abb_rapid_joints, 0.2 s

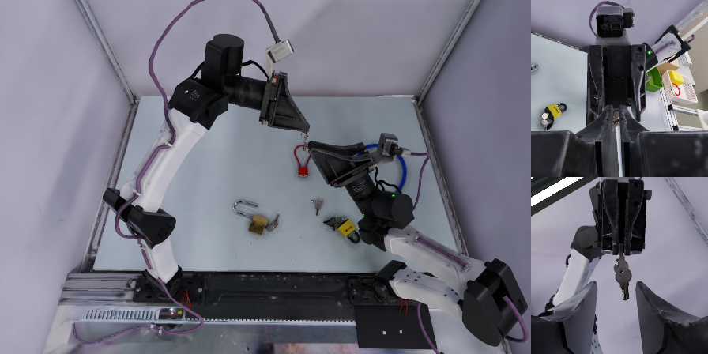R joints 40 57 28 71 -7 56, 205 -73 421, 48 56 68, 83 -5 -55, 36. L joints -34 103 127 -43 64 -18, 238 -45 460, -16 -98 -13, -82 6 57, 5. Camera -186 26 966, 51 1 -86, 1 -100 0
T_ROB_R: MoveAbsJ [39.6,56.7,27.9,71.0,-7.2,55.7], vmax, fine, tool0;
T_ROB_R: g_MoveTo 35.9;
T_ROB_L: MoveAbsJ [-34.0,102.8,127.1,-42.9,64.3,-18.3], vmax, fine, tool0;
T_ROB_L: g_MoveTo 4.8;

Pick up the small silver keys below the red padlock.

T_ROB_R: MoveAbsJ [39.4,56.4,30.0,70.8,-6.3,56.1], vmax, fine, tool0;
T_ROB_R: g_MoveTo 35.6;
T_ROB_L: MoveAbsJ [-34.0,101.9,128.4,-41.7,65.3,-19.0], vmax, fine, tool0;
T_ROB_L: g_MoveTo 0.0;
